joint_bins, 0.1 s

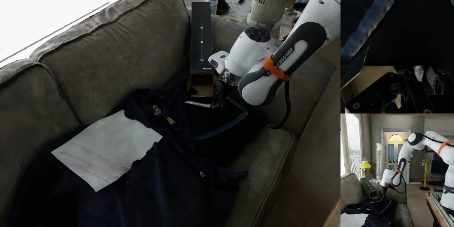R joints -46 54 18 -113 -44 175 -33, 580 -211 96, 27 3 -96, -62 77 -15, 24. Camera 213 398 818, 46 -48 -74, -72 -69 0

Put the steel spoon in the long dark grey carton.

128 128 128 128 128 128 128 70
